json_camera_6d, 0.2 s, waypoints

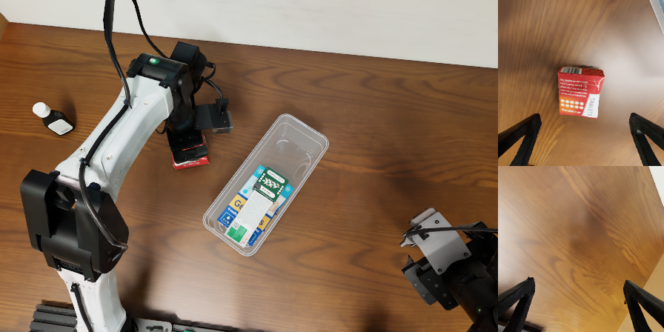R 314 134 529, 18 -18 97, 75 -61 -25, 87. L -134 -59 717, 0 32 95, 23 92 -31, 88. Camera 761, -1 -31 -95
{"right": {"position": [0.314, 0.134, 0.529], "rotation": [-0.641, -0.767, -0.027, 0.747, -0.615, -0.252], "gripper": 0.087}, "left": {"position": [-0.134, -0.059, 0.717], "rotation": [0.972, -0.220, 0.075, 0.233, 0.923, -0.308], "gripper": 0.088}}

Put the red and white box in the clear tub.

{"right": {"position": [0.314, 0.134, 0.529], "rotation": [-0.641, -0.767, -0.026, 0.747, -0.616, -0.251], "gripper": 0.088}, "left": {"position": [-0.139, -0.052, 0.725], "rotation": [0.979, -0.189, 0.075, 0.204, 0.924, -0.325], "gripper": 0.088}}
